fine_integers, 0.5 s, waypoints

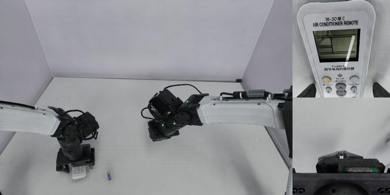R 285 -29 97, 31 38 -87, -41 88 24, 9. L 194 238 18, -1 1 -100, 21 -98 -1, 76. Camera -165 1 671, 76 0 -66, 1 -100 2
28473,-2879,9660,-5087,26603,4599,936,19355,23767,1788,-31174,-3268,154,7593

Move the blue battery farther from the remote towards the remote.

26285,-127,11538,-732,29190,4972,252,19343,23775,1777,-31169,-3270,169,7646
